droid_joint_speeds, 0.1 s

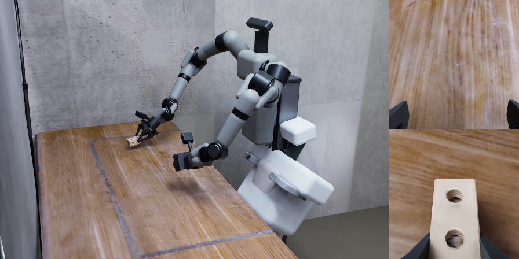R joints -48 56 -83 -85 73 -10 14, 491 -273 46, 78 13 -61, 22 -97 6, 30. L joints 54 150 30 -108 79 -44 -38, 406 159 84, 8 -85 -53, -100 -6 -6, 69. Camera 927 1693 824, -33 -88 -34, -94 35 0

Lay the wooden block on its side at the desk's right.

[0.23, -0.09, 0.08, 0.10, 0.01, -0.44, 0.22, 1.00, 0.00, 0.00, 0.00, 0.00, 0.00, 0.00, 0.00, 0.22]
